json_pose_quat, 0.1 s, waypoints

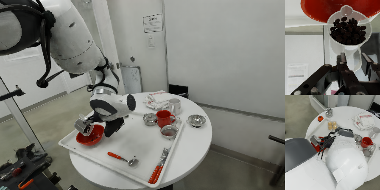R 463 133 162, -14 89 -43, -99 -13 5, 26. Camera 136 -516 578, 72 54 -43, 54 -83 -14
{"arm": {"position": [0.463, 0.133, 0.162], "rotation": [0.336, -0.627, 0.566, 0.416], "gripper": 0.026}}

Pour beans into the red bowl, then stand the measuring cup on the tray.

{"arm": {"position": [0.467, 0.137, 0.169], "rotation": [0.343, -0.627, 0.558, 0.422], "gripper": 0.000}}
